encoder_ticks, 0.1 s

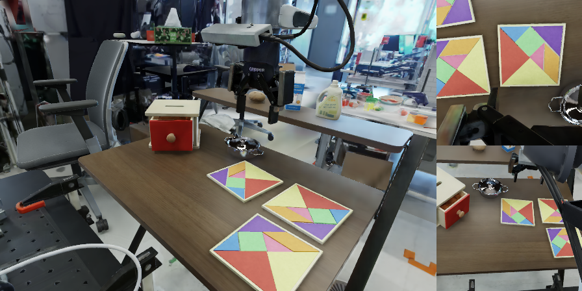R joints 7 33 -13 -101 8 133 -4, 662 -47 158, 0 -1 -100, 9 100 -1, 88. Camera 249 -348 318, 65 64 -41, 71 -70 4
2130,2420,1905,904,2143,3565,2005,88

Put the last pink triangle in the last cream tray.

2128,2418,1906,903,2143,3562,2001,89
